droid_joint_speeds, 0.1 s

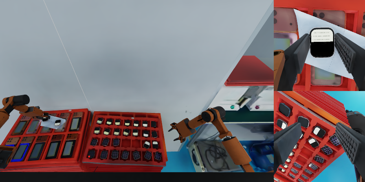R joints 122 -70 -114 -84 40 91 84, 431 -228 121, 18 25 -95, -85 -44 -28, 54. L joints -116 -63 99 -52 -31 60 2, 583 686 84, 30 3 -95, 14 -99 1, 40. Torso joints 390. Base. Camera 55 1 926, 69 0 -72, 0 -100 0

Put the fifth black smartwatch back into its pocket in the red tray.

[0.00, 0.00, 0.00, 0.00, 0.00, 0.00, 0.00, 0.24, 0.00, 0.01, 0.00, -0.05, 0.00, 0.04, -0.09, 0.60, 0.000, 0.000, 0.000, 0.00]
